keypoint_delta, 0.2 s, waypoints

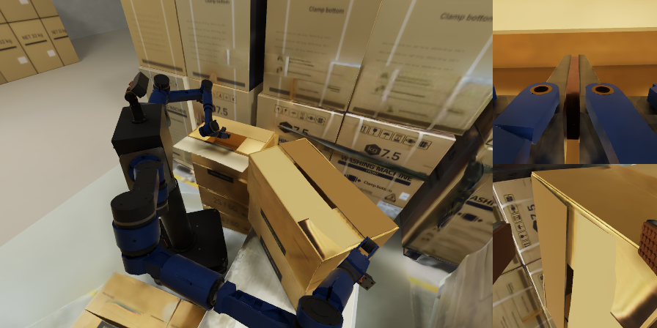R 293 566 285, 58 58 57, -52 80 -30, 74. L -123 907 1340, 38 57 73, 88 1 -47, 0. Camera 1150, 0 66 75, 100 0 0

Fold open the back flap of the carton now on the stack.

R502502505502497502497504499 L505508508498502500498502500
